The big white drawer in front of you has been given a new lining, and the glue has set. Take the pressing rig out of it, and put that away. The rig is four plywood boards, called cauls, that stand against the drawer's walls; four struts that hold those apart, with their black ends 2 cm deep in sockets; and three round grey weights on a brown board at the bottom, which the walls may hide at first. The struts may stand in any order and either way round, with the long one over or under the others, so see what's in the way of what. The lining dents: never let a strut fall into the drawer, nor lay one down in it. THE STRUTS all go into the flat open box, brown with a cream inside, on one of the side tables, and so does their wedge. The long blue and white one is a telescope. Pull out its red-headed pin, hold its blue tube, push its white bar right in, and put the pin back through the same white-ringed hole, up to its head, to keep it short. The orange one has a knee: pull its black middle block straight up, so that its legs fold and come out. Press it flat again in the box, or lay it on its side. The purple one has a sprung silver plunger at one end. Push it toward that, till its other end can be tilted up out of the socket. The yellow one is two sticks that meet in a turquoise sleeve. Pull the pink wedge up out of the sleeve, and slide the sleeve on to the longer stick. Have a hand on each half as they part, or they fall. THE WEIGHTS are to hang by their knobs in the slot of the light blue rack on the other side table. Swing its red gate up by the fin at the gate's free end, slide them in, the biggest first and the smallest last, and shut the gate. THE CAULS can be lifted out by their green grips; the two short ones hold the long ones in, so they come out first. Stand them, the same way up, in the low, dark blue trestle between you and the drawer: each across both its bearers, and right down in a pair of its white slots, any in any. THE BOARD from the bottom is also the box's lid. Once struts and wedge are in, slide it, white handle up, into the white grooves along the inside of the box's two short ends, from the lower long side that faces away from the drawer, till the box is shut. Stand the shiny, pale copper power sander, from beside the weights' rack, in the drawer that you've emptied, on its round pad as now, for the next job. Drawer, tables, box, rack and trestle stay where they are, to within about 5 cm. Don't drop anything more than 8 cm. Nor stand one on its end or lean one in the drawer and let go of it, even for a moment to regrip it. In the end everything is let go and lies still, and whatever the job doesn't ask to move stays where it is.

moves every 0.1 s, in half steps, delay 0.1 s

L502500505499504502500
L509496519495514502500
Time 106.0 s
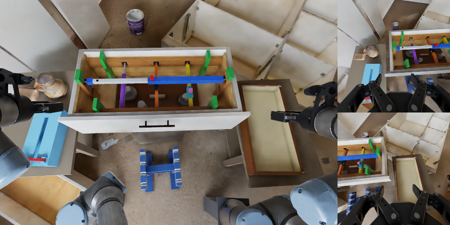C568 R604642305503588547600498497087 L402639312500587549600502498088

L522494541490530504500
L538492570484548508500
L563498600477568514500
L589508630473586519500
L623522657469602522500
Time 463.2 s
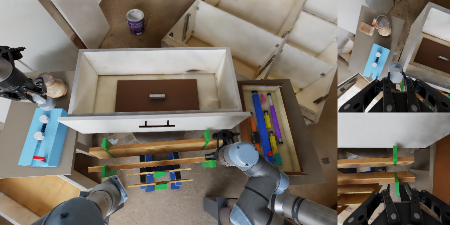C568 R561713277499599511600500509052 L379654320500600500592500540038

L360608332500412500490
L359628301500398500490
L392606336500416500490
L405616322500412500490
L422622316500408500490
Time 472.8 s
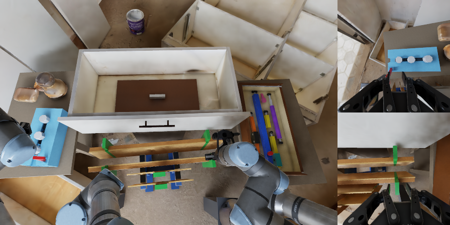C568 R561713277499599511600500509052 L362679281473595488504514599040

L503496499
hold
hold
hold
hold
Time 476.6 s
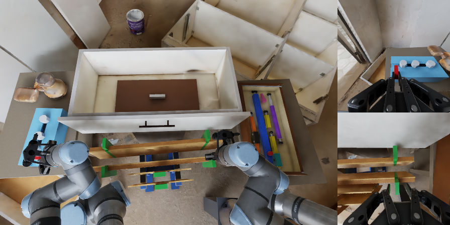C568 R561713277499599511600500509052 L370691272424565501502500600014

L500504500
L500504500
L501504498
L501504498
L489502500499500487490
L480498501499500476490
L474498500498500469490
L468496500498502462490
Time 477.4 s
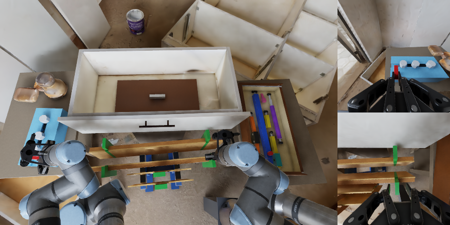C568 R561713277499599511600500509052 L369690272426567501501500600014

L465494501500502459490
L465494501499502461490
L463496500500500459490
L461498499501500457490
L463500500500500459490
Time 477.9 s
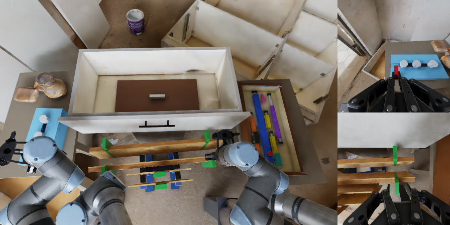C568 R561713277499599511600500509052 L364689272441581501502500600014

L461502499500500459490
L459504500499500456490
L461504499500500459490
L461508499500500459490
L461512501501500457490
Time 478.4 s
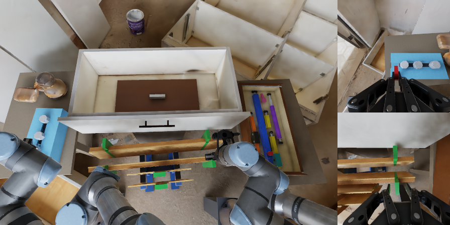C568 R561713277499599511600500509052 L358689272458591501502500600014

L463514500499500461490
L463516500500500459490
L461518499499500456490
L465518501500500459490
L466522499501500457490
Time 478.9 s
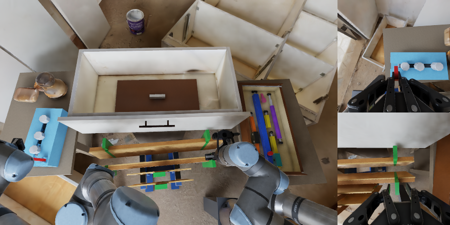C568 R561713277499599511600500509052 L353691272478598500502500600014

L468526500501500457490
L470526500499500461490
L470528500500500459490
L470530500499500456490
L472530499500500459490
